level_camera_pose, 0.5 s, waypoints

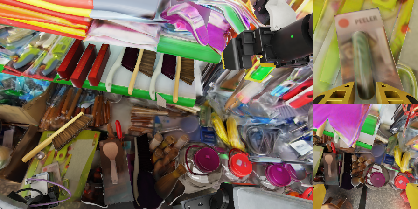R 234 226 281, -12 88 46, 98 3 20, 93. L -341 814 77, -14 81 57, 97 -1 25, 21. Camera 537, 11 83 55, 99 -13 0
R559556320488588546598503520093 L415703269486581557597499525021

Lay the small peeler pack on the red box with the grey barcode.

L413703270515565575598499482020
